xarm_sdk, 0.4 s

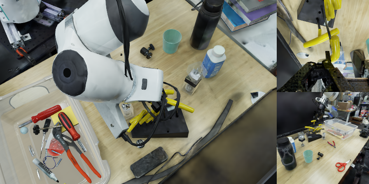R 725 36 232, 13 56 -82, -97 25 2, 44. Camera 890 -225 823, -31 33 -89, 73 69 1
arm.set_servo_cartesian([724.9, 36.0, 231.7, 178.6, 35.3, -105.2])
arm.set_gripper_position(427)

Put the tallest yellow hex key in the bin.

arm.set_servo_cartesian([735.2, 39.6, 219.4, 179.8, 35.3, -105.0])
arm.set_gripper_position(436)
